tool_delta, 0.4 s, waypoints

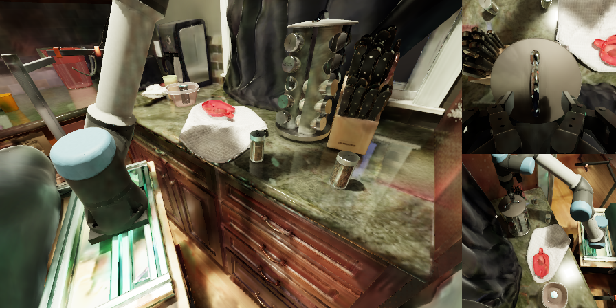R 249 -77 642, 0 100 1, -79 0 61, 62. Camera 349, -2 57 82, 100 4 0

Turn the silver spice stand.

R496495555501501502499
